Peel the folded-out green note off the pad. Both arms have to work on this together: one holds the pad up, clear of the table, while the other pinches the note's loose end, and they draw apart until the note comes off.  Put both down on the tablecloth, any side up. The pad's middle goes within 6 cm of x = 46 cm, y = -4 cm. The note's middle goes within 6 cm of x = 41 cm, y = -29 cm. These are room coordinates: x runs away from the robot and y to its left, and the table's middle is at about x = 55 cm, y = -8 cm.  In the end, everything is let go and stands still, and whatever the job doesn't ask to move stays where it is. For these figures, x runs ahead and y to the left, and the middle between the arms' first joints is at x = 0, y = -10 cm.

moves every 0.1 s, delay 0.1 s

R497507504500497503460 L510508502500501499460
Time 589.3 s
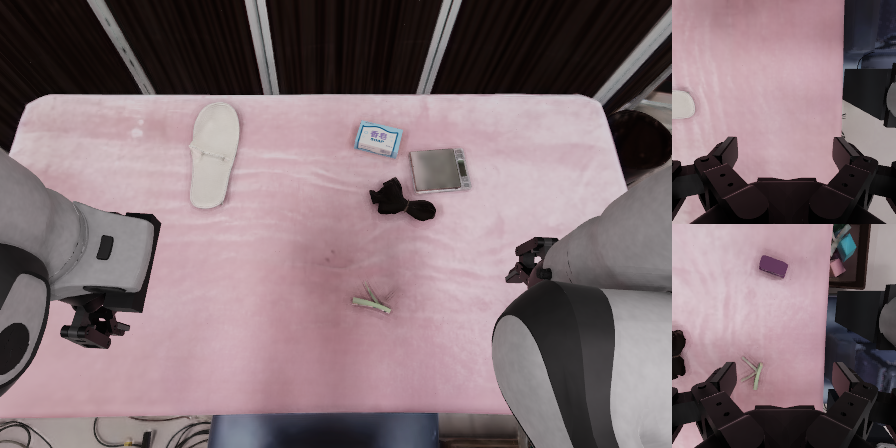C568 R561637276498600497497497400085e557551160 L437634284498600502494502400085e431552163

R493513509499494505460 L520516504500501498460
R487527517498488510460 L539532508501503496460
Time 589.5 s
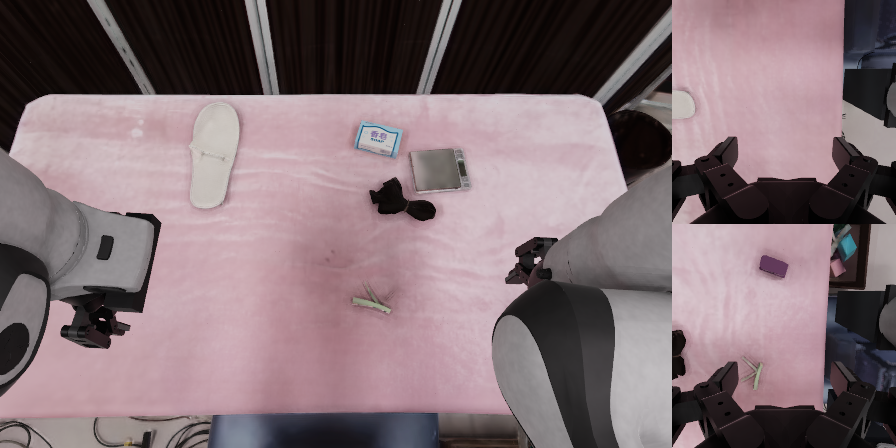C568 R561637277498600498498498400067e557551160 L438634284498600503494503400069e431552164

R480540524496483515466 L556547510501503493464
R477551529495481518481 L566559511500503492480
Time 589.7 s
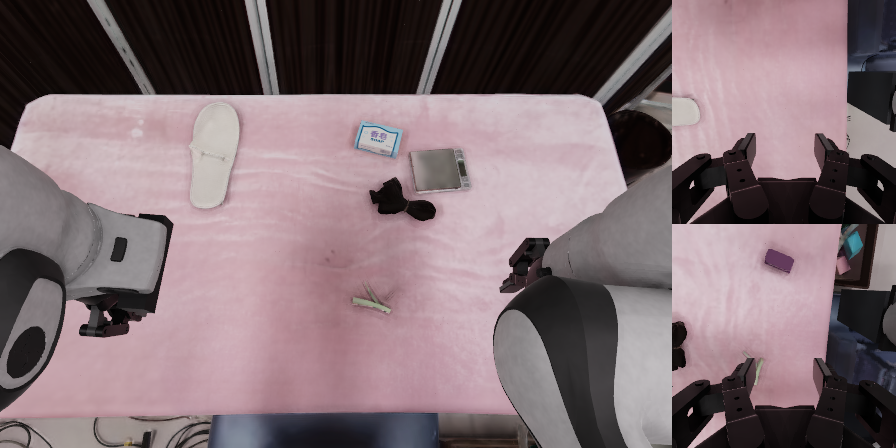C568 R558640279492600498506499400041e559549163 L445638286501600505491506401045e430551165

R476556532493480518492 L569564511498503492489
R477556533493479518500 L569565512498503492500
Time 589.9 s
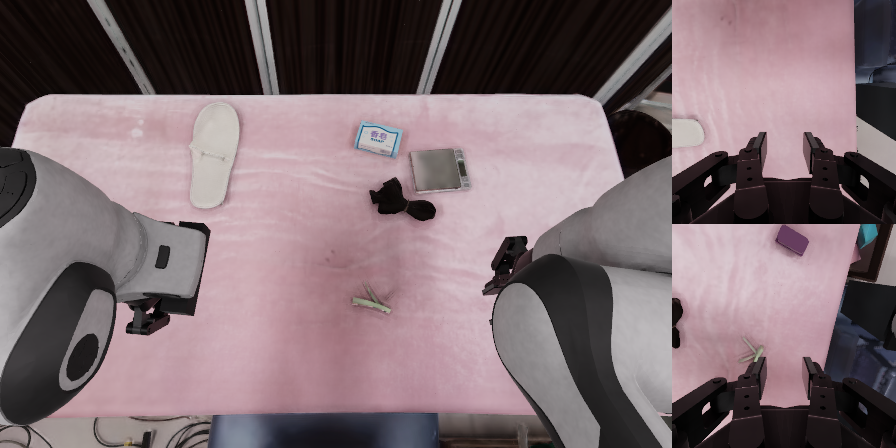C568 R555647282483598495516498401033e561547172 L455646287505600506489507401033e430549170

R477553536493479518500 L568564513498503493500
R478551538494479517500 L567563513498503493500
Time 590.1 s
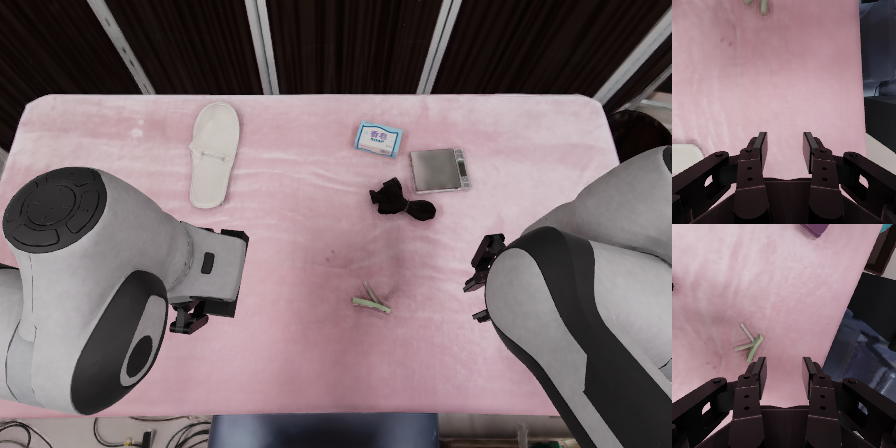C568 R551654286474596490527498404033e563544182 L465654289509599507487508401033e431546178

R479551539495479517500 L567563513498503493500
R479551539495479517500 L568562513498503492500
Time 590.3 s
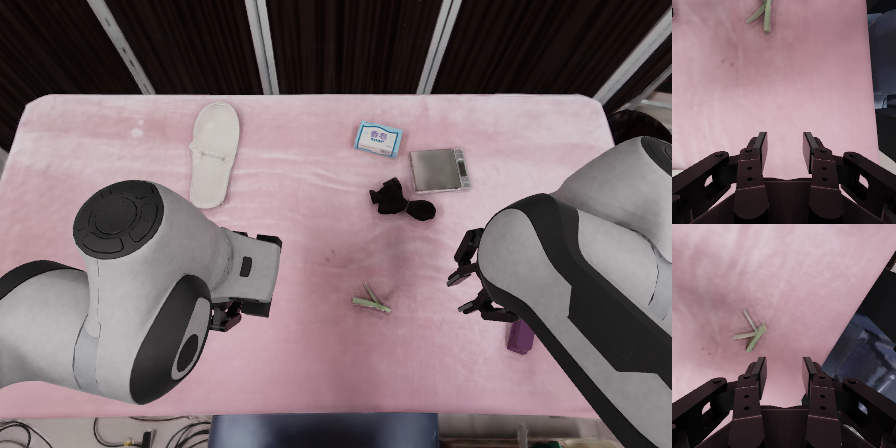C568 R548660290466593485537499407033e562543195 L474662290512599507485509402033e433544188

R479552538495479516500 L568562514498503492500
R480552537495479516500 L569561516498504492500
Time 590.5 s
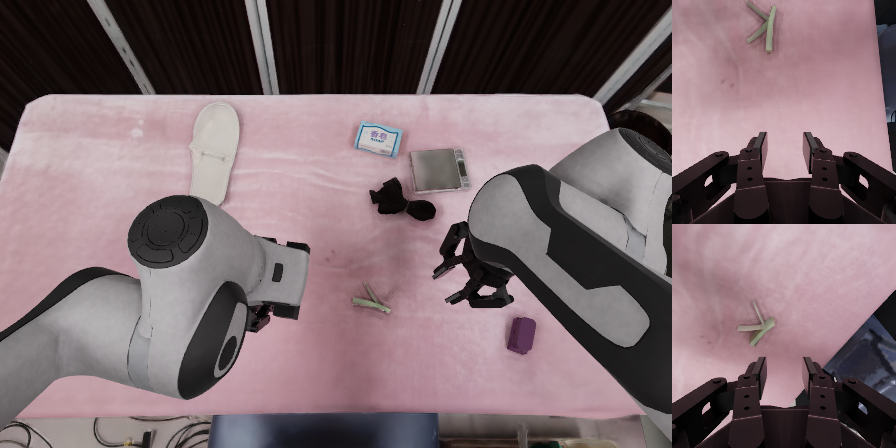C568 R544667295460590481546502411033e561544207 L484670291516598507484510402033e436543198

R479552536494479517500 L570561517499505492500
R481547533494480516500 L564558517499504493500
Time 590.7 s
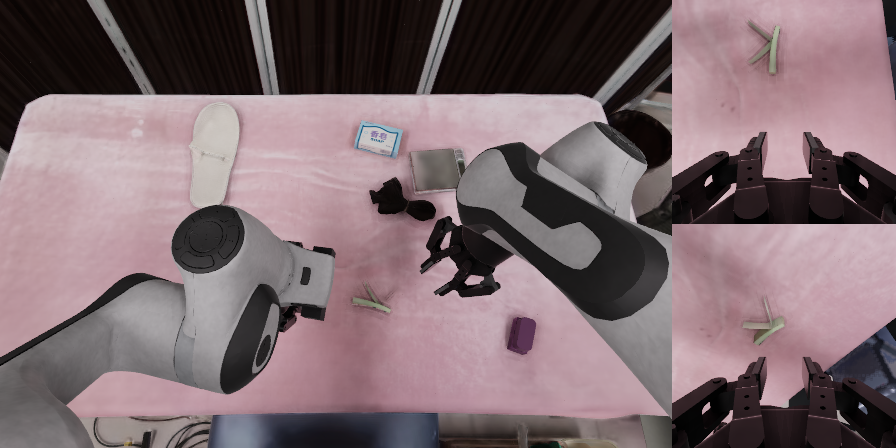C568 R541674299455586475555505417033e558547219 L493677293521598507482511402033e440544209

R483543530495482515500 L557554516499504494500
R486534524496486511500 L543542514499503496500
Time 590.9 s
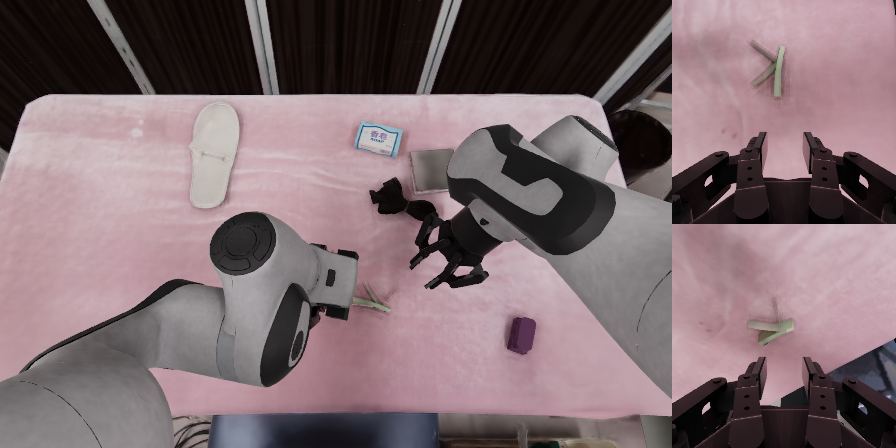C568 R539680303452582469562507422033e556551230 L502684294524597506480511403033e446546218

R489525518497490509500 L532532512499502497500
R492514512497494506500 L519520509
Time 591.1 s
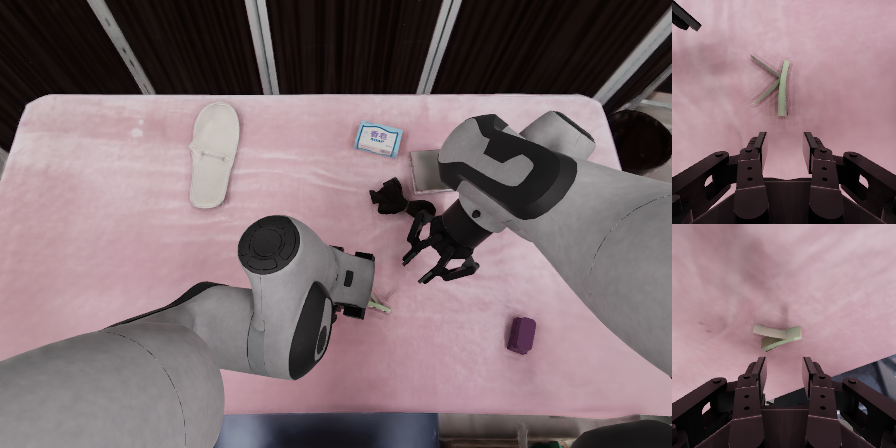C568 R538684306451580465567508426033e555555237 L507690296525597505479511403033e449549225

R495506507498497505500 L511511506
R497502504499499504500 L506506503
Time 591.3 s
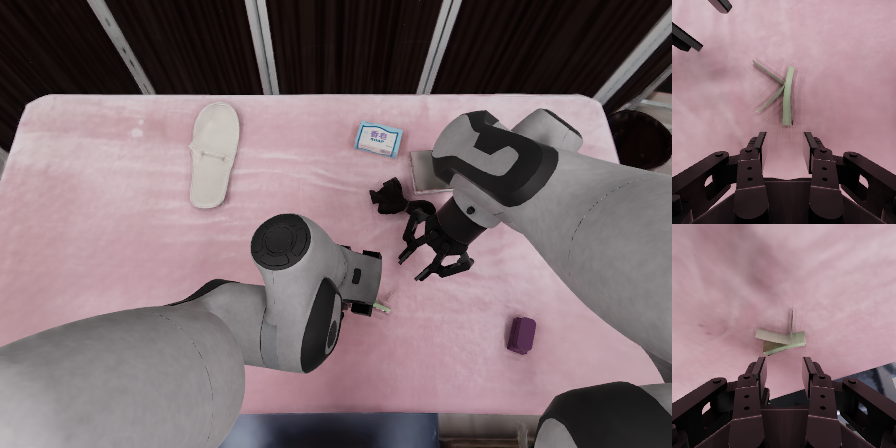C568 R537686307451579463568508427033e554557240 L509691297525597505479511403033e451550228

R498501502499499504500 L504504501
R497502501499499504500 L504505501
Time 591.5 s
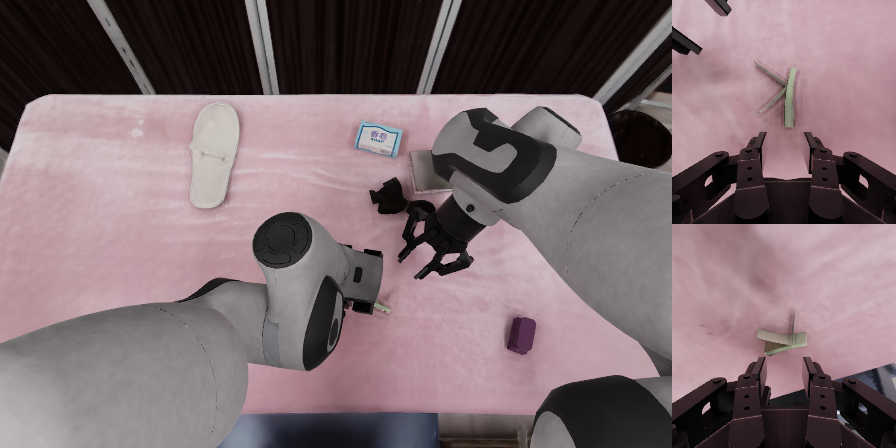C568 R537686307451579463568508427033e555557240 L509691297525597505479511403033e451550228

R497502501499499504500 L504505500
R498503502 L504505500
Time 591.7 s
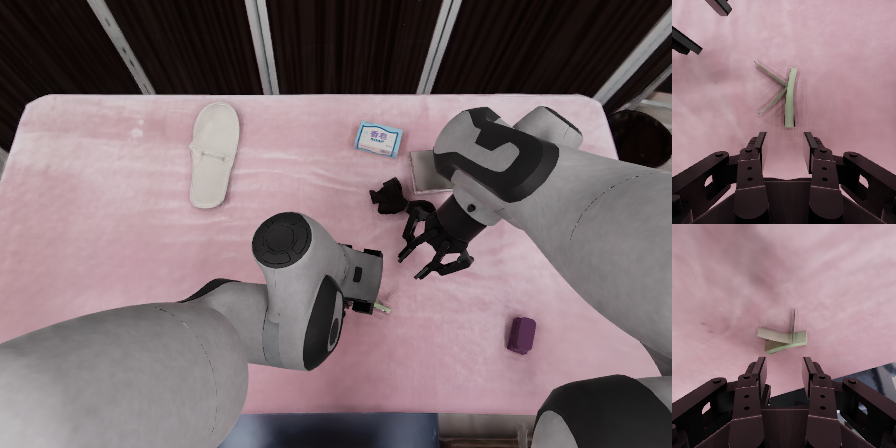C568 R537685307450578463568510427033e555557241 L509691297526596505479511403033e451550228

R499504502 L503505500
R499504502 L502504501
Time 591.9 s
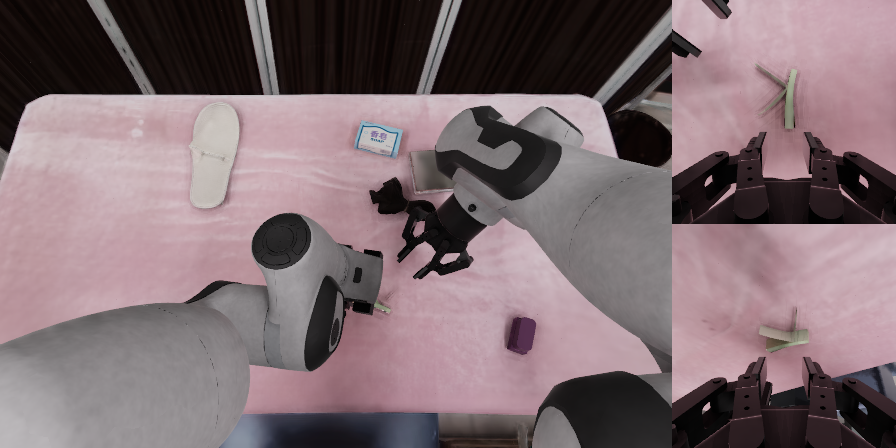C568 R536685307449577463568510428033e555557241 L510692297526596505479511403033e451550228

R499503501 L502503501
L501501501
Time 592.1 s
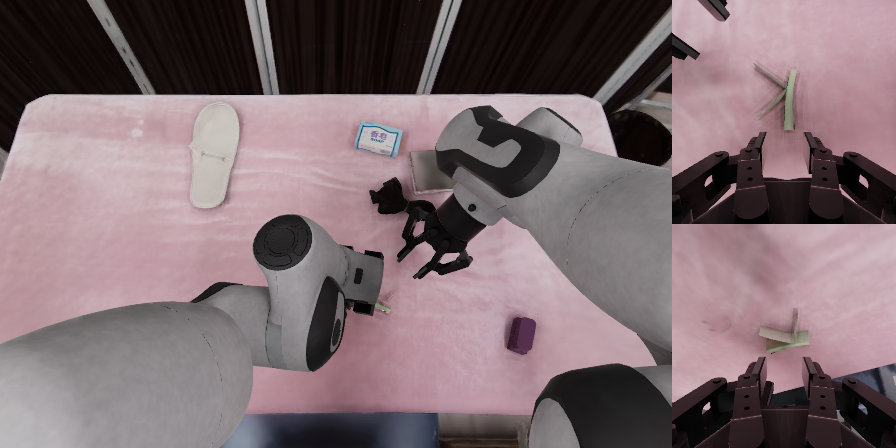C568 R536686307449577462568510428033e555558242 L510692297526596505479511403033e452550229

hold
R500498500
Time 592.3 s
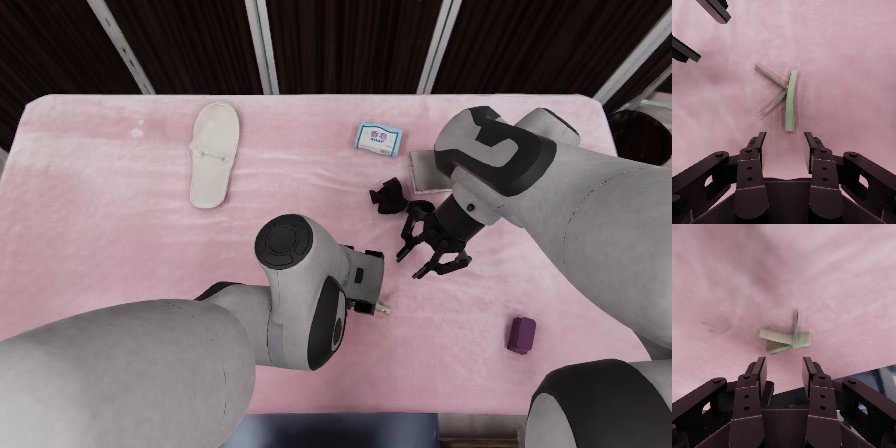C568 R536687308449577462568510428033e555558242 L510693297526596505479511403033e452551230

R501498499
R501498499
R501498499
R498504494 L503506498
R495509490 L507514496
R492515486 L510522496
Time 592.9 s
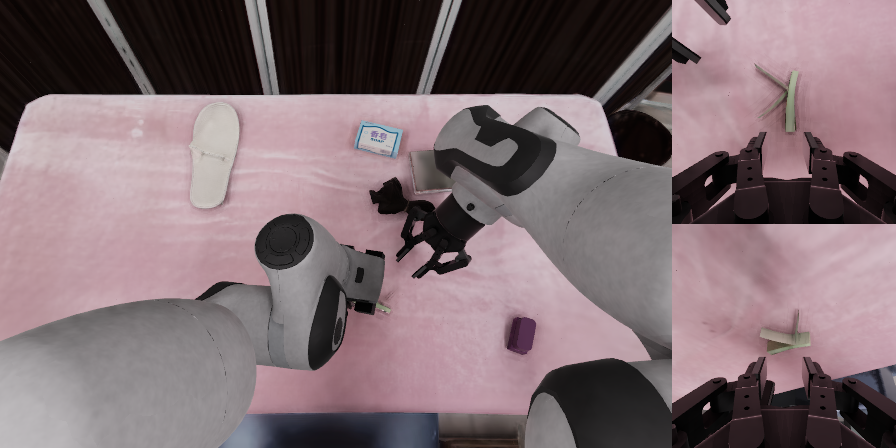C568 R536686308448577462568510428033e555558243 L511693297527596505479511403033e452551230

R491519483 L510527496
R493518486 L508523498
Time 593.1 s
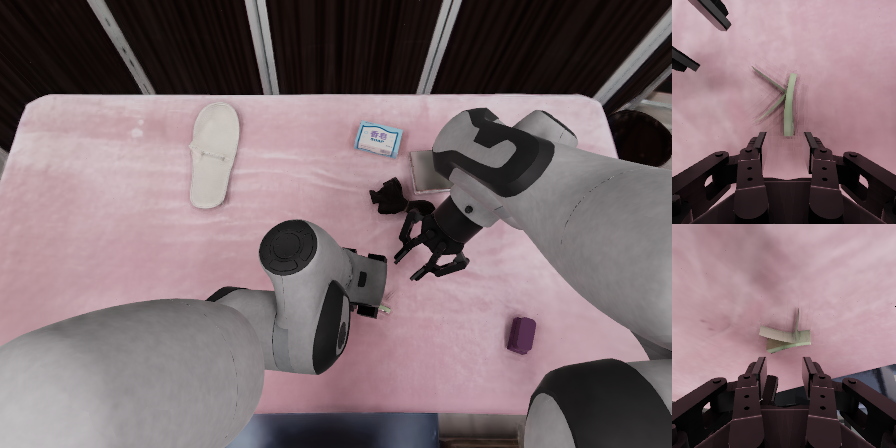C568 R534688306448576461568510428033e555558243 L512696296526596506479511403033e454552232

R495517488 L507521501
R497514491502501498500 L506517503
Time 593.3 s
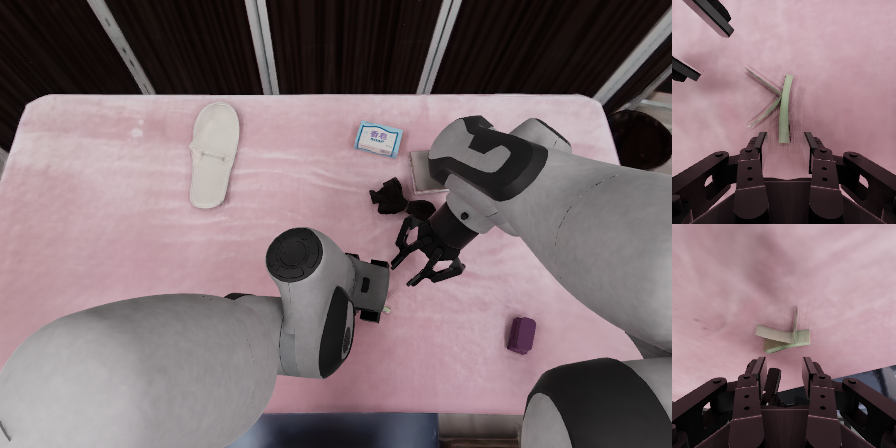C568 R534690304448576461568510428033e554559243 L513700295526596505479511403033e455554235

R497512493502501498500 L506514504
R498511493502501498500 L506513503
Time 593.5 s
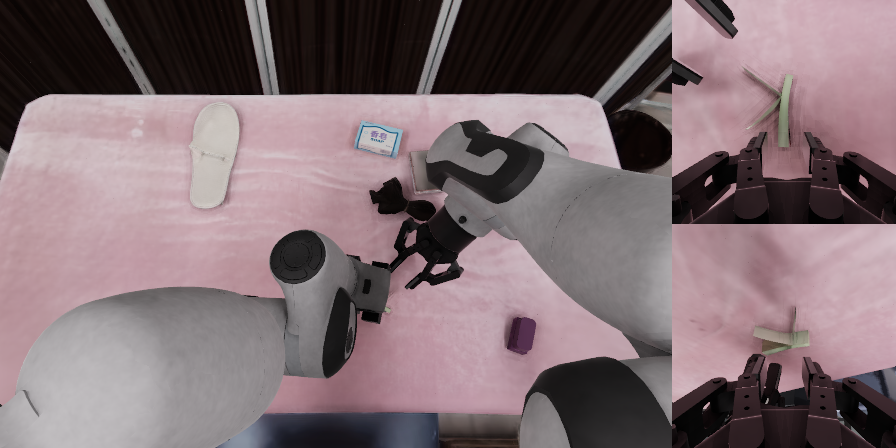C568 R533691303447576461568510427033e554559243 L513702296526596505479511403033e456555237

R497511493502501498500 L505512503
R497511493502500498500 L505511503
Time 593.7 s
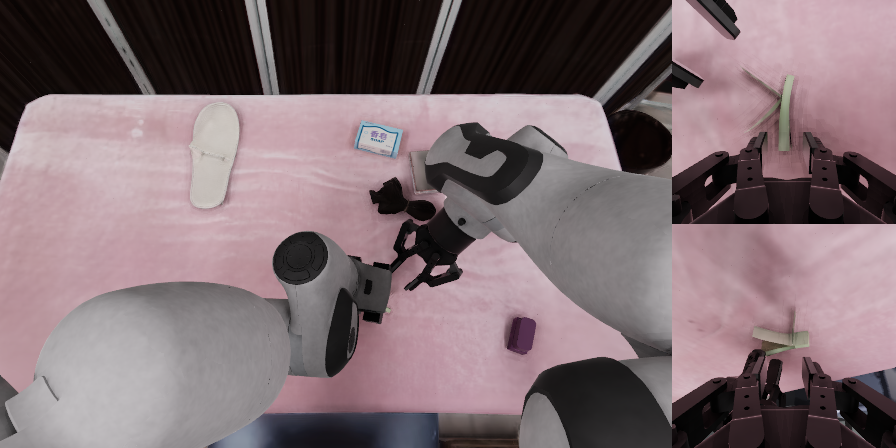C568 R533691303447576461568510427033e554559243 L514704296526596505479511403033e457556238

R497511493502500498500 L504511503
R498511493502500498500 L504510503
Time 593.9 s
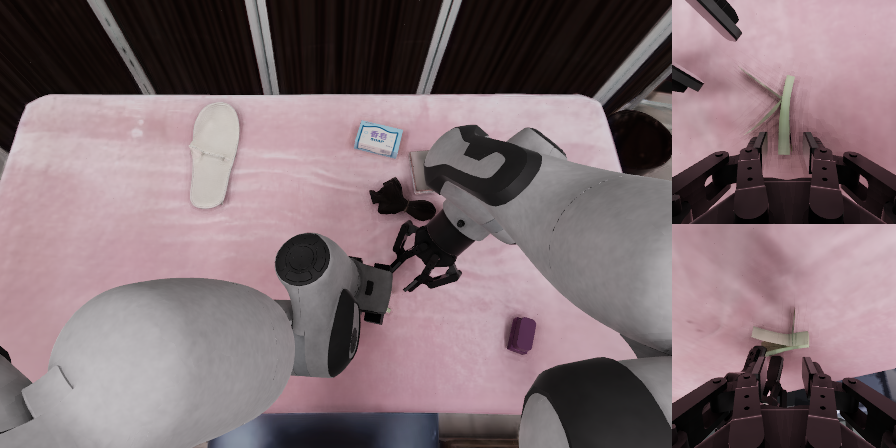C568 R533692303447576461568510427033e554559243 L514705296526596505479511403033e458557239

R498510494502500497500 L503507502
R499509495502500497500 L502505502
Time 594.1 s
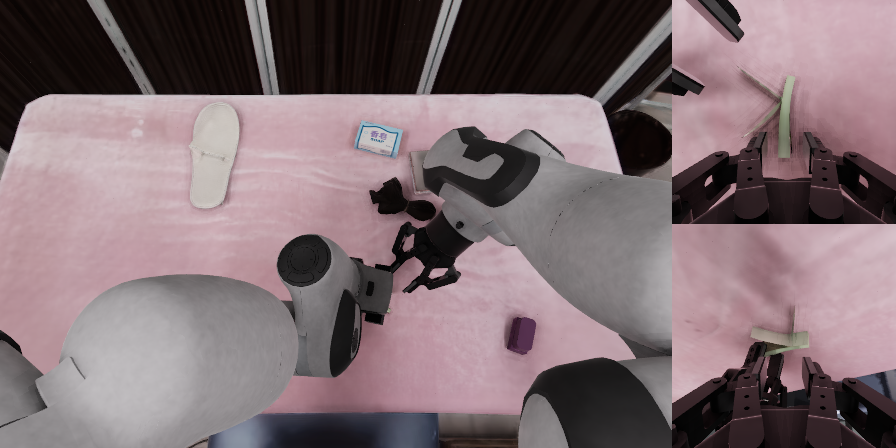C568 R532692302447576461568510427033e554559243 L515706296526596505479511403033e458558240

R499508496502500498500 L502502502
R499508496 L501501502
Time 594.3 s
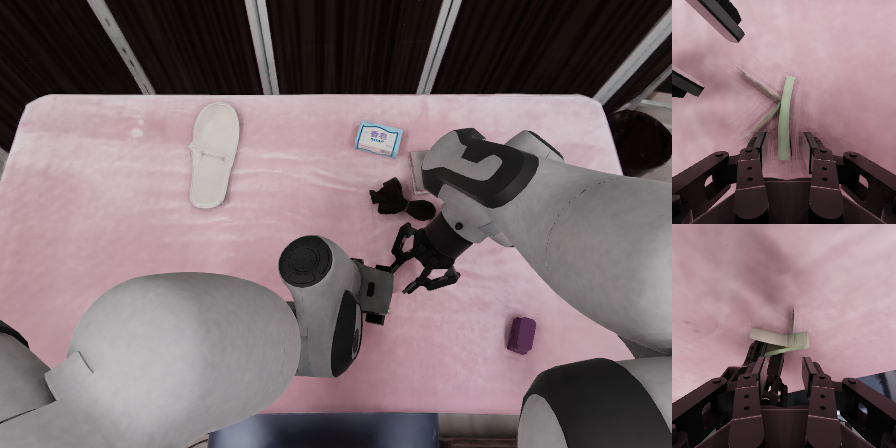C568 R532692302447576461568510427033e554559243 L515707296526596505479511403033e459558241

R500508496 L501500502
R499506496 L501500502
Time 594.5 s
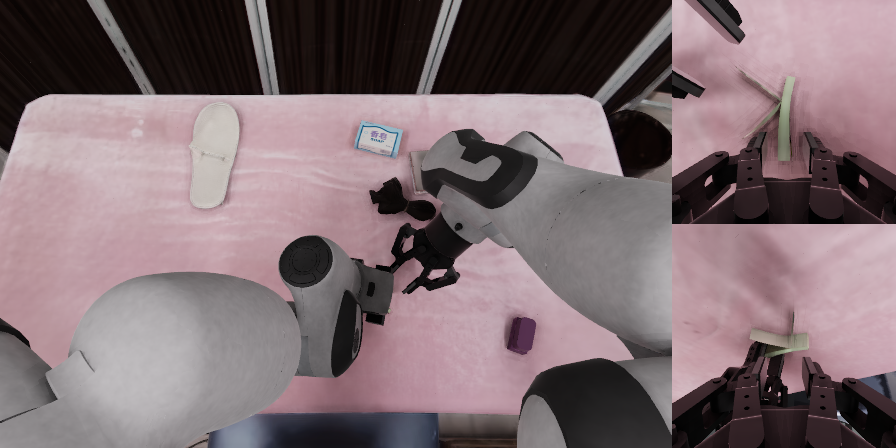C568 R532693302448576462568510427033e554559243 L515707296526596505479511403033e459559241

R499504497 L501500502
L500501502
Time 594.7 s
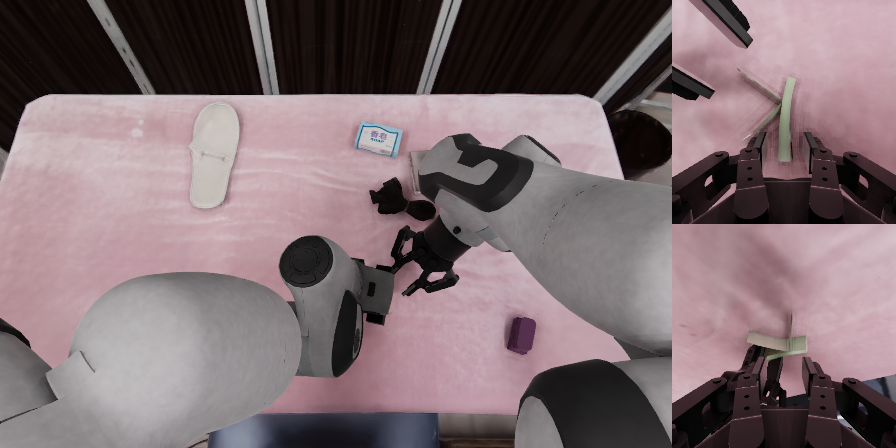C568 R532694301449577462568510428033e553559243 L515707296526596505479511403033e459559241

L499501502
R501498501 L499501501
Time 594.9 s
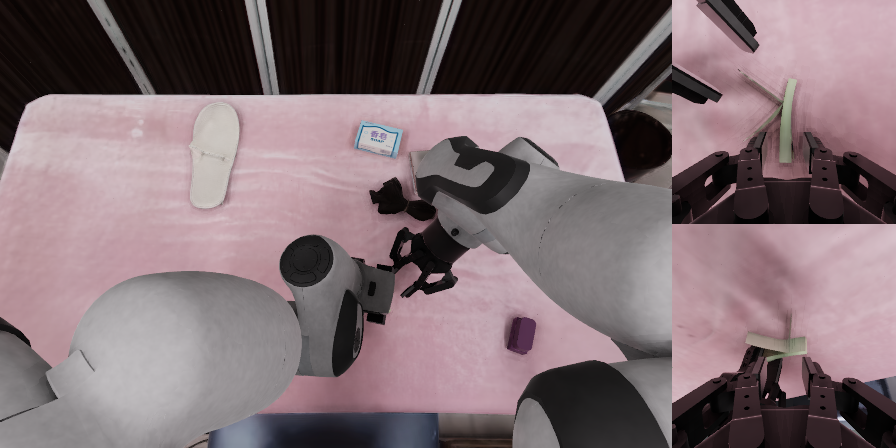C568 R532695301449577462568510428033e553559243 L515707296526596505479511403033e459559241

R501498501
R501498501
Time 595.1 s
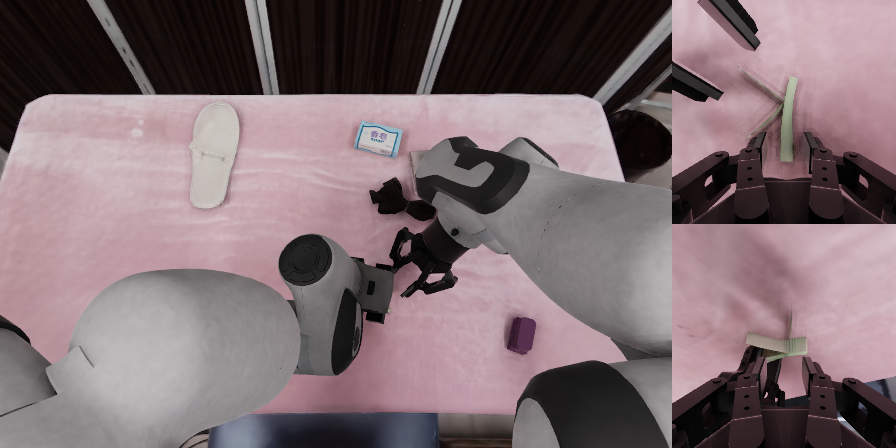C568 R532695301449577462568510428033e553559243 L515707296526596505479511403033e458559242

R501498501
R501498501
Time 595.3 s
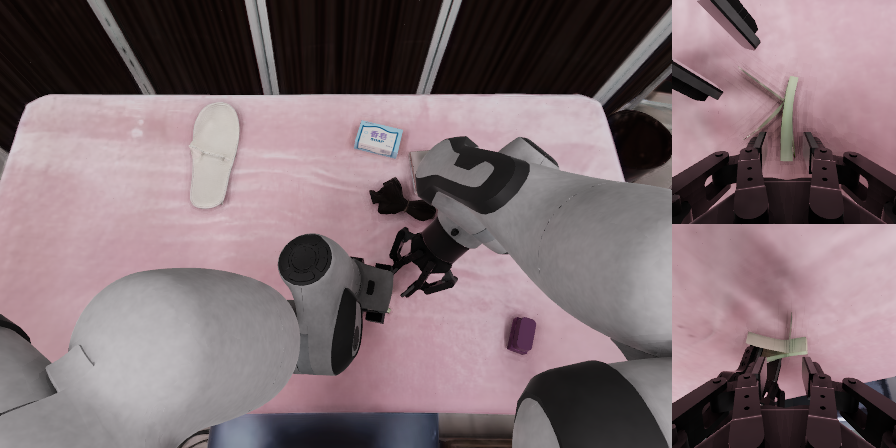C568 R532695301449577463568510428033e553559243 L515707296526596505479511403033e458559242

R501498500
R501498501
R501498500
R501498500
R500498500
R500498500
R500498500
R500498500 L499500500500500500467
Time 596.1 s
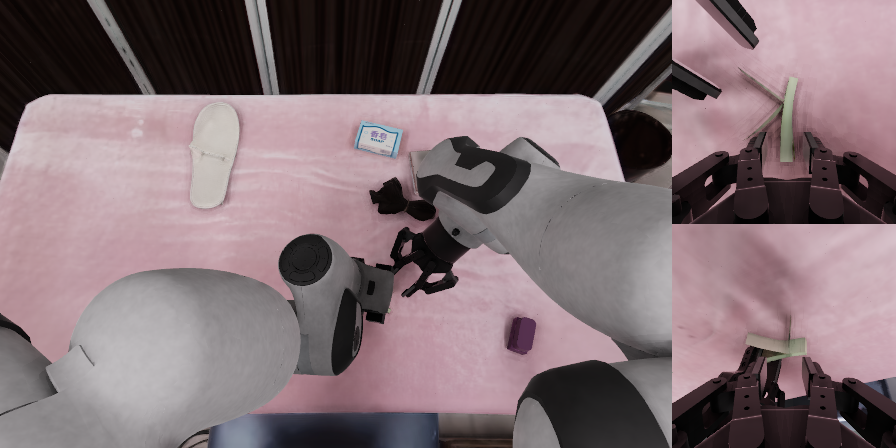C568 R532695301449577463568510428033e553559243 L515707296526596505479511403033e458559242

R500498500 L499500500500500500467
L499500500500500500467
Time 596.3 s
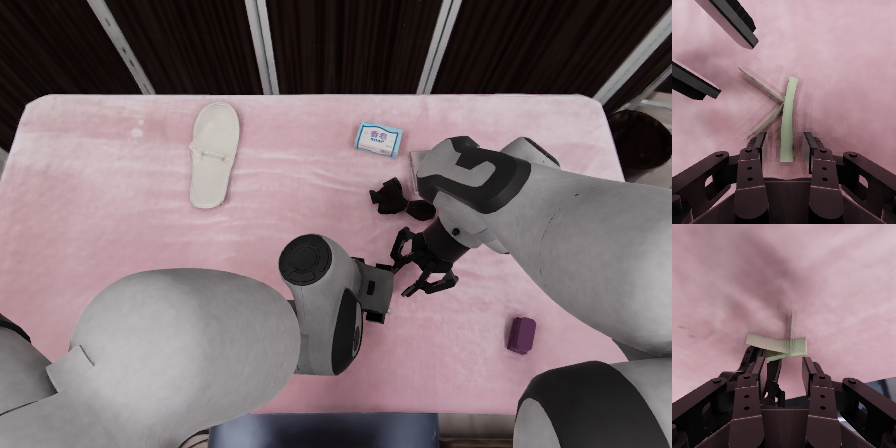C568 R532695301449577463568510428033e553559243 L515707296526596505479511403018e458559242

L499500500500500500482
L499500500500500500490
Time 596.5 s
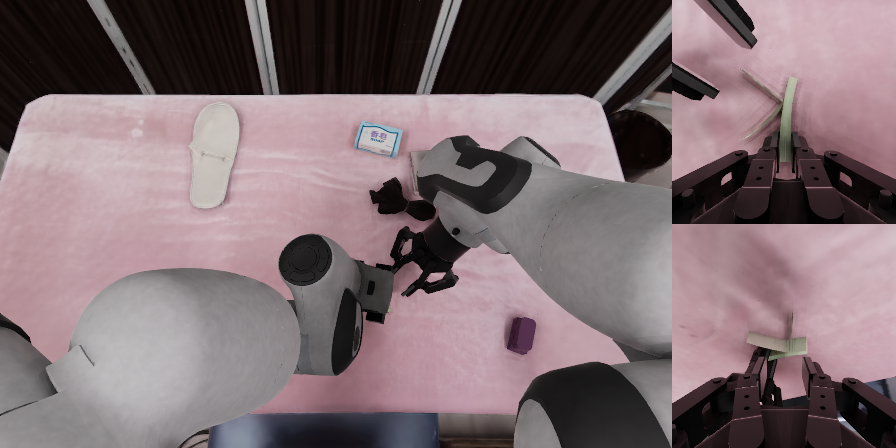C568 R532694301449577463568510428033e553559243 L515707296526596505479511403010e458559242

L499500500500500500490
L500500500500500500490
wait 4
L500487500
L500475500
L499462500
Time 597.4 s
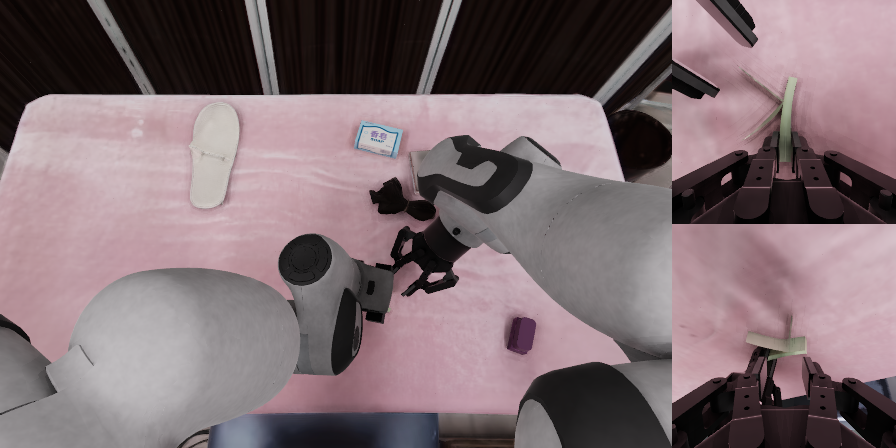C568 R532694301449577463568510428033e553559243 L515706297527596506479511403010e458558241

L498452498
L497459495
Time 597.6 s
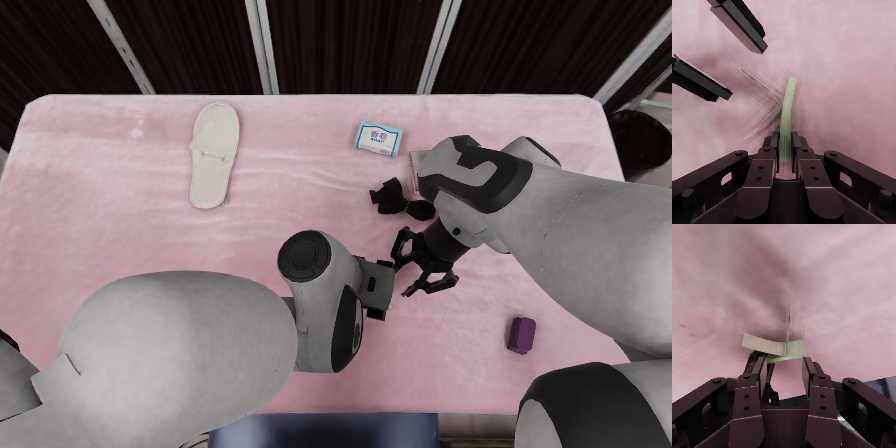C568 R532694301448577463568510428033e553559243 L516703298527596506479512403010e457557239

L496470492
L494484489
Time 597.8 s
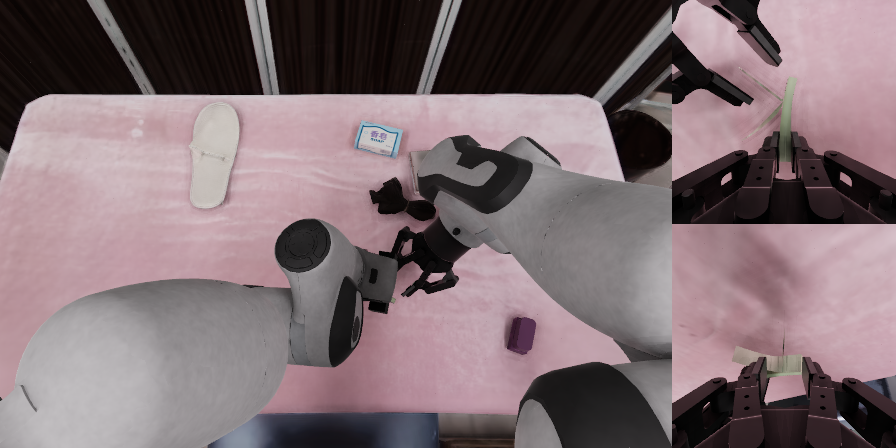C568 R532694301448577463568510428033e553559243 L517696300529596507479513403010e455554235

L492493487498500503490
L492497488498500503490
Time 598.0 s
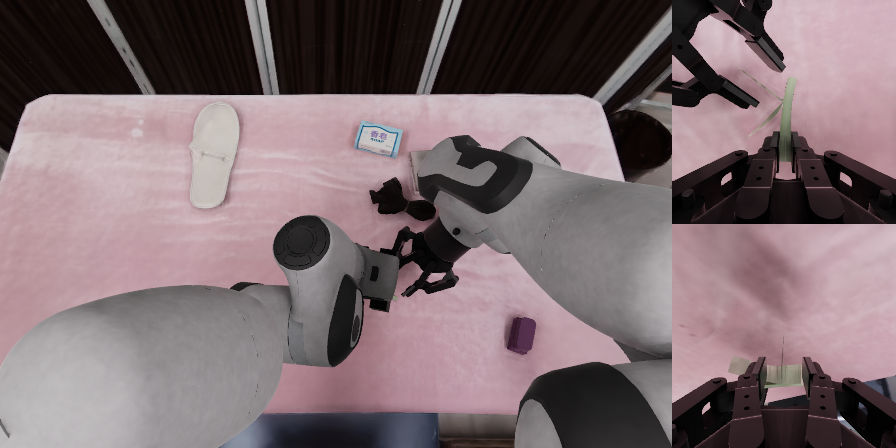C568 R532694301448577463568510428033e553559243 L517695299529596507479513403010e455554234

L493496489498500503490
L495495491
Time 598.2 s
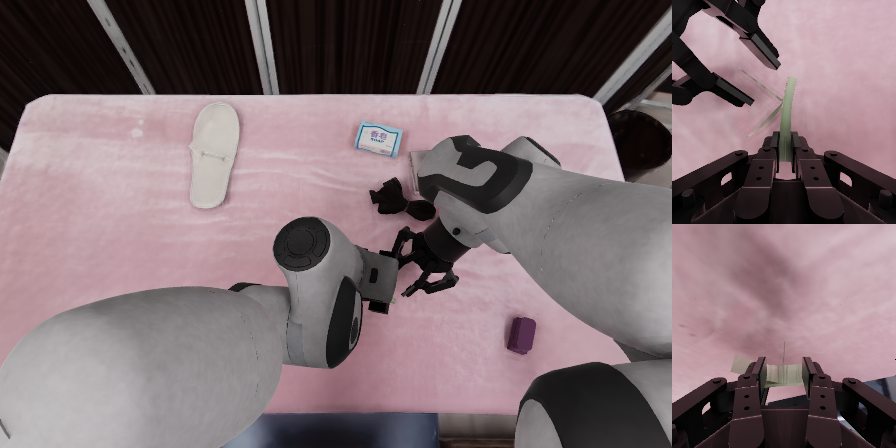C568 R532694301448577463568510428033e553559243 L516696298527596505478512403010e455553234

L497493494
L498494497
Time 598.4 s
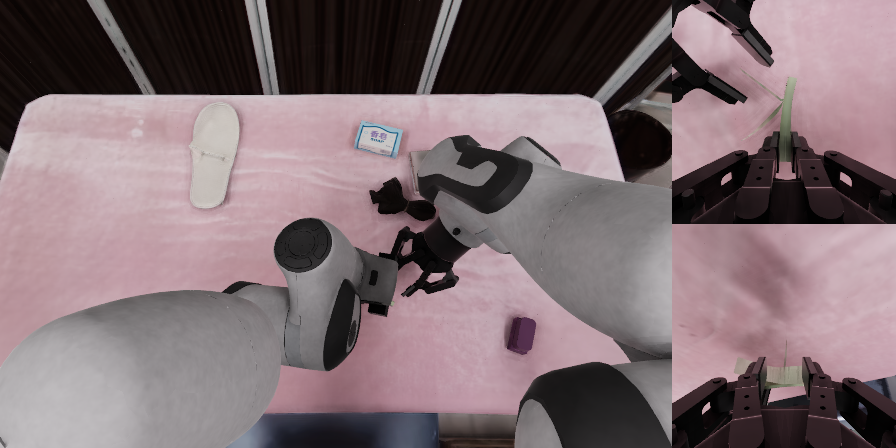C568 R532694301448577463568510428033e553559243 L515695297526596505479511403010e455553232

L499496499
hold
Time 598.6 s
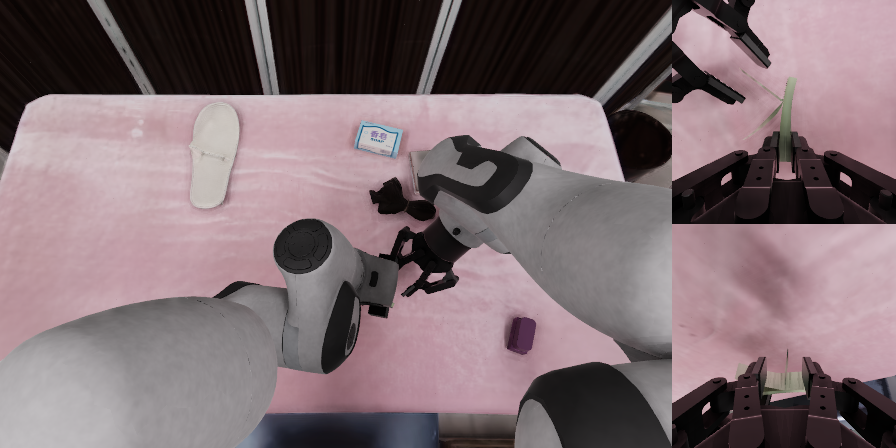C568 R532694301448577463568510428033e553559243 L515694296526596505479511403010e454552231

L500502501
L500503501
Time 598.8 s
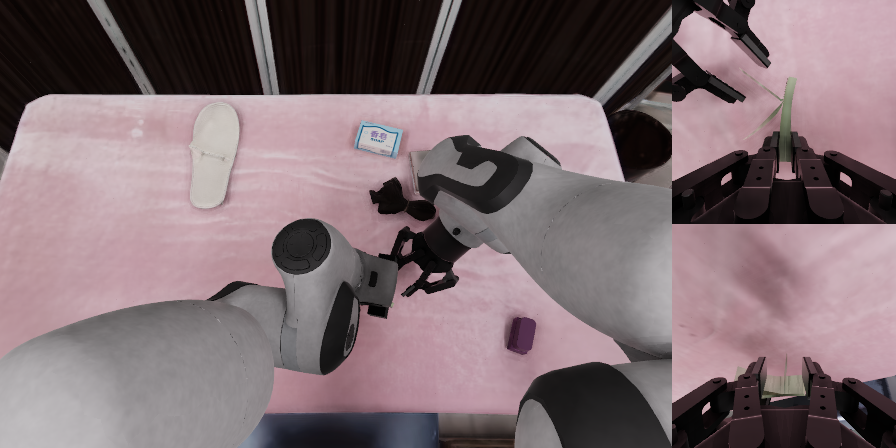C568 R532694301448577463568510428033e553559243 L515694296526596505479511403010e454552231

L501503501
L501503501
L501503502
L501503502
L501503502
L501503502
R500500500500500499467 L501503502
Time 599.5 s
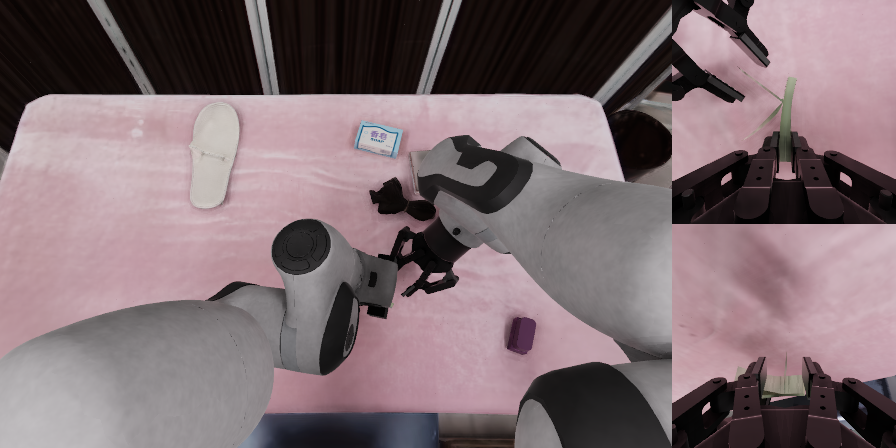C568 R532694301448577463568510428033e553559243 L515694296526596505479511403010e454552231

R500500500500500499467 L501503502
R500500500500500499470 L501502502
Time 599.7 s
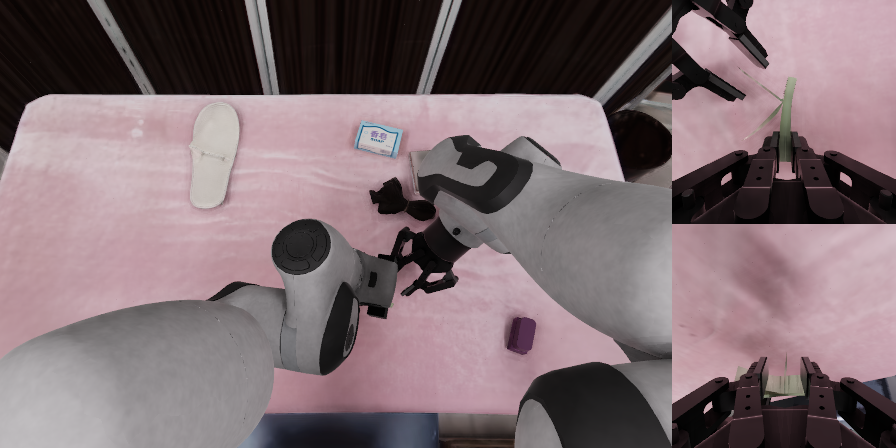C568 R532694301448577463568510428015e553559243 L515694296526596505479511403010e454552231

R500500500500500499485 L501501502
L502500503
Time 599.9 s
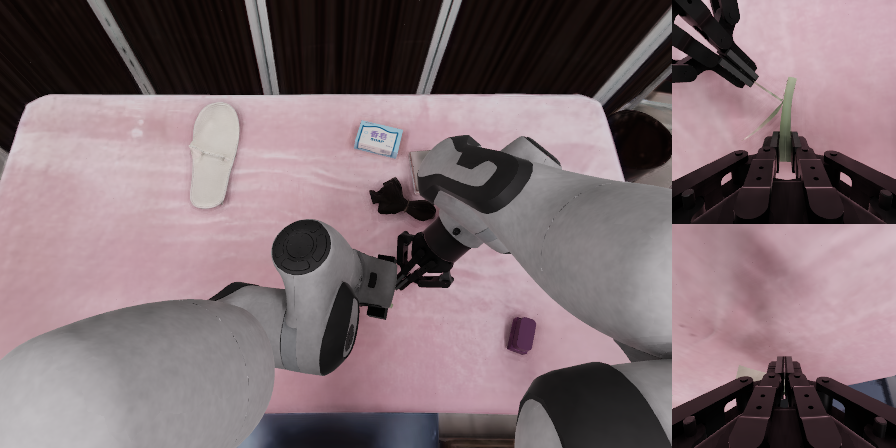C568 R532694301448577463568510428001e553559243 L515694296526596505479510403010e454552231

L502500503
L502500503
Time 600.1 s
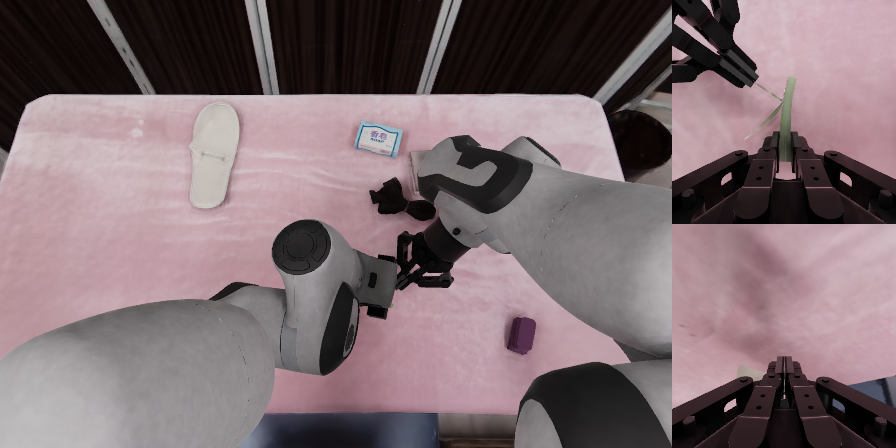C568 R532694301448577463568510427001e553559243 L515694296526596505479510403010e454552231

L502500502
L501500502
L501500502
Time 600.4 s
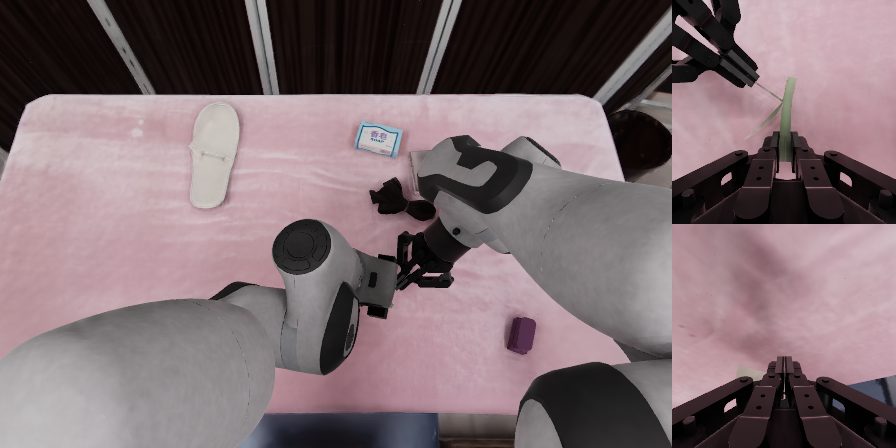C568 R532694301449577462568510427001e553558243 L515694296526596505479510403010e454552231

L501500502
R500500501 L499500502
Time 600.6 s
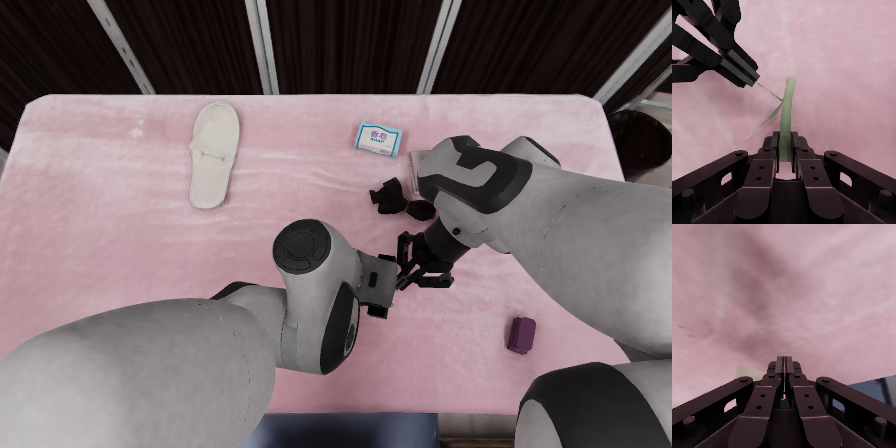C568 R532694301449578463568510427001e553558243 L515694296526596505479511403010e454552231

R501500502 L498500501
R503500503 L495500501
R505500505 L492500501
